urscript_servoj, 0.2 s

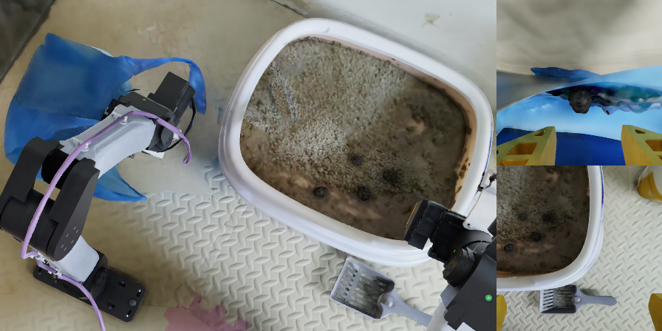R joints -13 78 98 -84 -6 -12, 278 -275 303, 45 1 -89, 0 -100 -1, 93. L joints -4 97 50 -45 -45 72, 265 328 50, 3 70 -71, -97 -15 -18, 39. Camera 39 -65 1136, 24 11 -97, 41 -91 0
servoj([-0.2267, 1.3641, 1.7156, -1.4624, -0.1096, -0.2019]) # right
rq_move(0) # right
servoj([-0.0680, 1.6917, 0.8710, -0.7786, -0.7778, 1.2639]) # left
rq_move(148) # left

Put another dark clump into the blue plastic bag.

servoj([-0.1434, 1.6799, 0.9713, -0.9763, -0.6761, 1.0921]) # left
rq_move(146) # left
